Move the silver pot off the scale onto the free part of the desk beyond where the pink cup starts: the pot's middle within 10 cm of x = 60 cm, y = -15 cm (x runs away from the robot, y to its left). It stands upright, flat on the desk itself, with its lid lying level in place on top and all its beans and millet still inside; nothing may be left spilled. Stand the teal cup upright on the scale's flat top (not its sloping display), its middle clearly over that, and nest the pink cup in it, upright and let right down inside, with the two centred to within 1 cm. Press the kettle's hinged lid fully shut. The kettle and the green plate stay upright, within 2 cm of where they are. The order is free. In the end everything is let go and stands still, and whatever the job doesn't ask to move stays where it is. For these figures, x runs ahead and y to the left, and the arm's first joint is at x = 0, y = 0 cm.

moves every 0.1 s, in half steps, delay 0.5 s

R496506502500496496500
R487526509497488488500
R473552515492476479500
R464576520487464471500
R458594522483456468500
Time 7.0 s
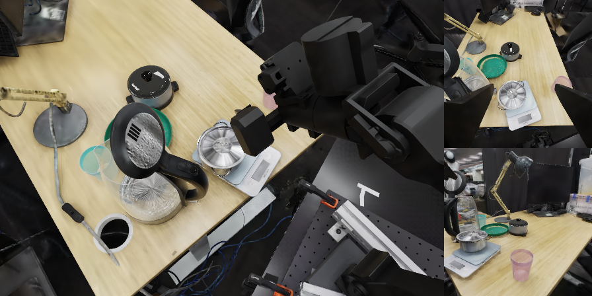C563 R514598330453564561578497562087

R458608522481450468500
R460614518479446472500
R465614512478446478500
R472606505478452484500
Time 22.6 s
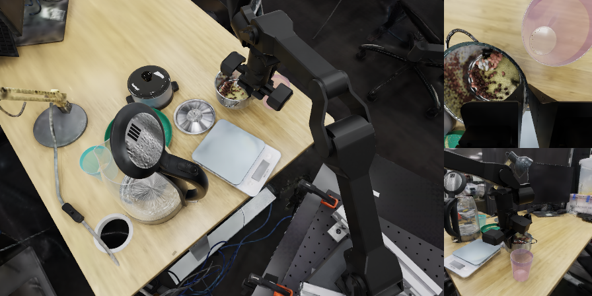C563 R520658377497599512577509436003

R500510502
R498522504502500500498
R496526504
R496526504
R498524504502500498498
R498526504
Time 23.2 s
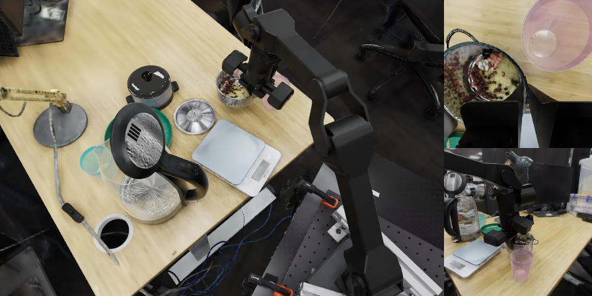C563 R520659377497599512576510436003

R496518502
R500512502
R498504500502500500526
R500504500502500500526
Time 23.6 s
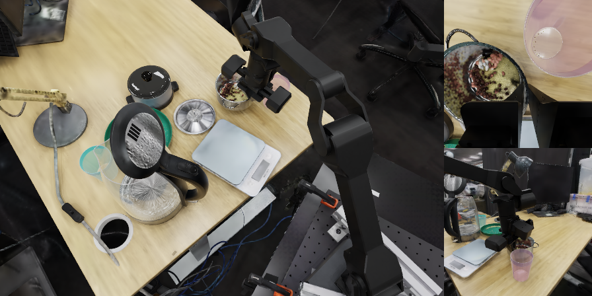C563 R520664378497599513577510437003

R500502500500500500521
hold
R500490500
R500480502
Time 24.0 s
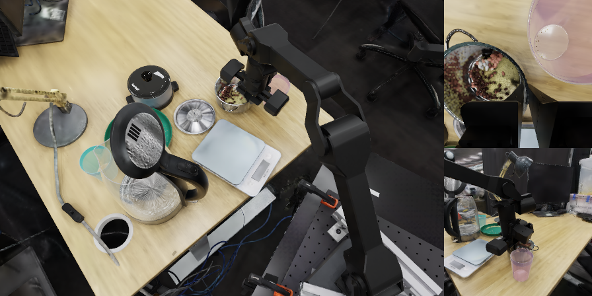C563 R519667378498599513577510437007

R500474500502500502500
R500474500
R502476500
R500474500
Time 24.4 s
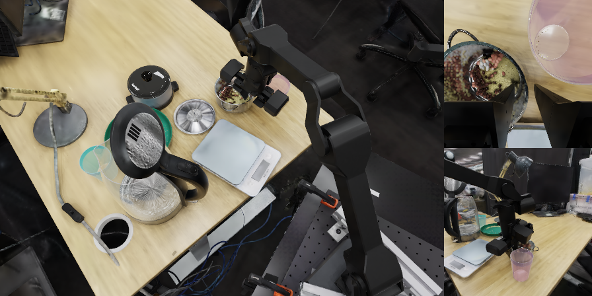C563 R519667378498599514577510437027

R500476498
R500474498
R500476498
R502474500
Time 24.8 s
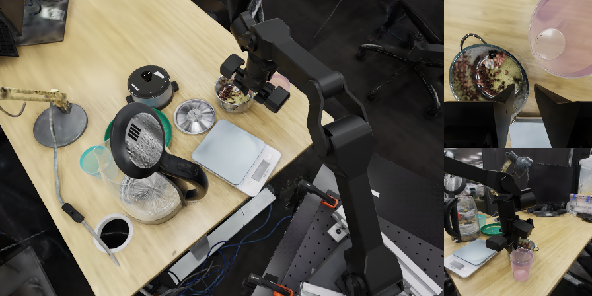C563 R519662378497599515577512437027

R502486500
R500496498
hold
hold
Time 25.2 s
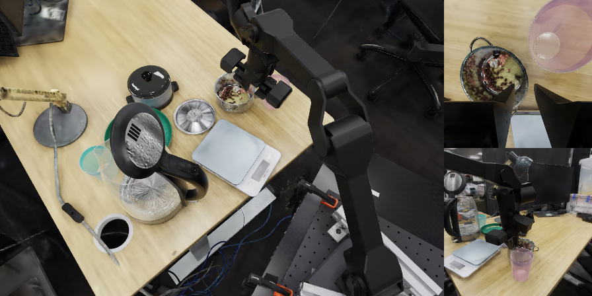C563 R519656378497599515577512437027

hold
R496502500502496500500
R476502500508482497500
R454504501514464495500
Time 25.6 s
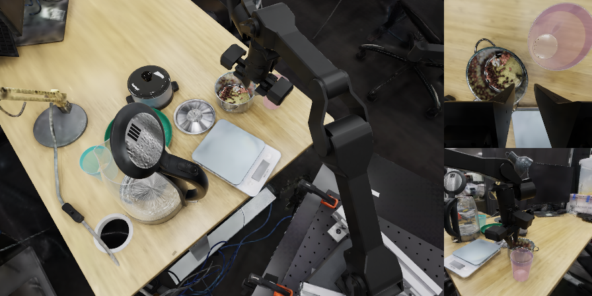C563 R519654378497599515577512437027

R430504499519448492500
R415504495525440489500
R406502490529434487500
R402500482531430485500
R403498478531432485500
R411496475529438485500
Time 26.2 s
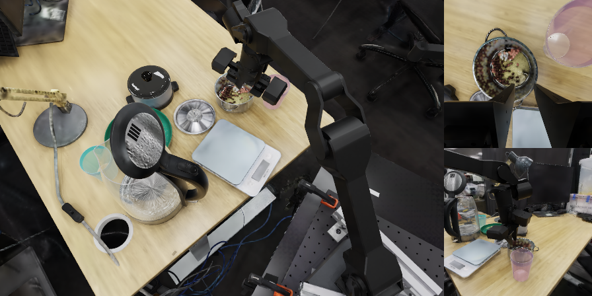C563 R513655378496598520586514451027

R423496476525448487500
R442496480519462490500
R467498487511478493500
R487498495506492497500
